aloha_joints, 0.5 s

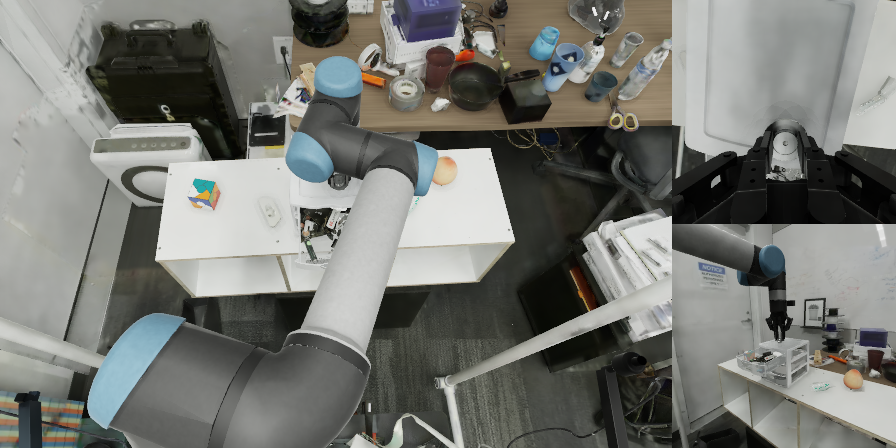R joints -199 -66 78 -102 -90 -29, 667 -93 519, 0 0 -100, 17 -99 0, 22. Camera 158 -86 1303, 45 0 -89, -1 -100 0
[-3.481, -1.148, 1.353, -1.782, -1.569, -0.512, 0.26]

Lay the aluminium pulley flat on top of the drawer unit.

[-3.482, -1.126, 1.348, -1.796, -1.569, -0.515, 0.00]
